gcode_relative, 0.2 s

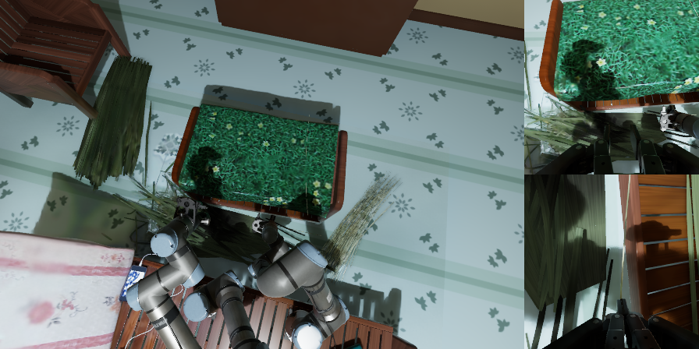R 467 17 87, 31 2 -95, 95 -3 31, 2. L 370 301 625, 48 1 -88, 0 -100 -1, 28. Camera 238 12 1696, 30 8 -95, 24 -97 0

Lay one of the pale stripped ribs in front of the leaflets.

T1 G91 G1 X31.7 Y21.4 Z-18.6 A-0.6 B-3.2 C2.0 S0.0
T2 G91 G1 X0.0 Y0.0 Z0.0 A0.0 B0.0 C0.0 S28.8
